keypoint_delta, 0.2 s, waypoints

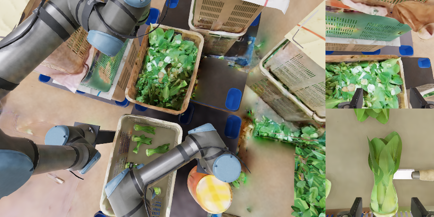R -335 1283 -286, -9 100 2, -20 0 -98, 68. L -132 508 451, -22 84 49, 34 -41 85, 65. Camera 1533, -6 98 18, 100 6 0

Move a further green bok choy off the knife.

R500516501500499505500499496 L500500500502498504499502496
